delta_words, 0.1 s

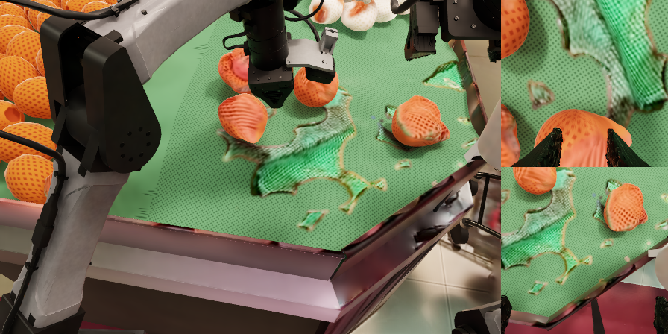R 223 248 354, 0 87 49, 100 2 -4, 94. L 30 412 471, 13 98 13, -5 14 -99, 32. Camera 559, -3 79 61, 100 3 0

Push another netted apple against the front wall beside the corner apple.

R right 0 L right 15 down 16 away 4 cw 2 tipright 1 close 1
